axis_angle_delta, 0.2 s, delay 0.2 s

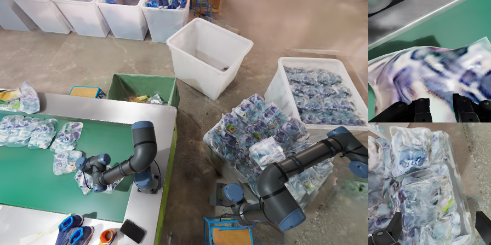R 202 -873 490, 15 -21 -97, -82 -58 0, 88. L -30 567 114, -15 -31 -94, -90 44 0, 25. Camera -172 -1 1428, 47 7 -88, 14 -99 0

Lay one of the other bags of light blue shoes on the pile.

right position: 0.0 0.0 0.0; rotation: -0.10 -0.81 0.57 0.1
left position: 0.0 0.1 1.5; rotation: -0.33 0.91 -0.26 0.1; gripper: 0.0
